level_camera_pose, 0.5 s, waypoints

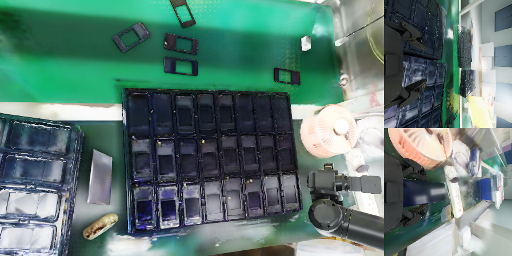R 778 811 -17, 72 69 -4, -5 0 -100, 77. L -394 626 -16, -3 58 81, 100 1 3, 92. Camera 845, 33 93 17, 94 -33 0
R695703246572569496495500400077 L402656246497558581600501503092

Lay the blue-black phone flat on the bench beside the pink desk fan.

R695710246572569497495500400058
